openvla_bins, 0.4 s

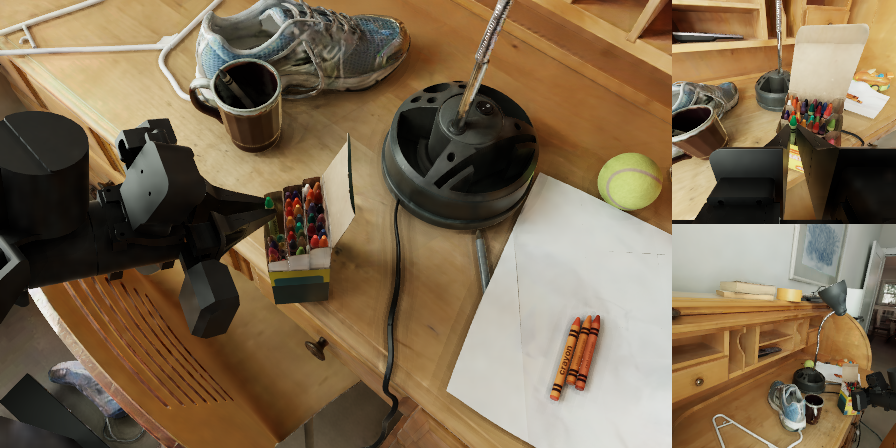R -67 -12 505, 84 -17 52, 41 81 -41, 5. Camera 550, 1 -46 -89

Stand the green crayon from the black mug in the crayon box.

128 128 127 128 128 128 47
